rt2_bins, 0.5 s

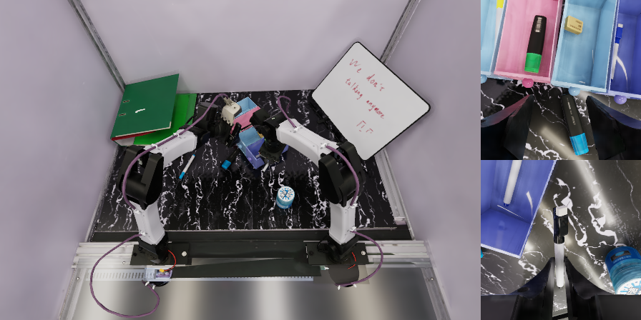R 320 -88 96, 24 -9 -97, -53 -85 -5, 9. L 438 52 112, 54 -61 -58, -74 -67 2, 60. Camera -193 -18 955, 52 4 -85, 0 -100 -4

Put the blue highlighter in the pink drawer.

0 160 129 139 141 131 99 255 92 146 112 126 125 143 72
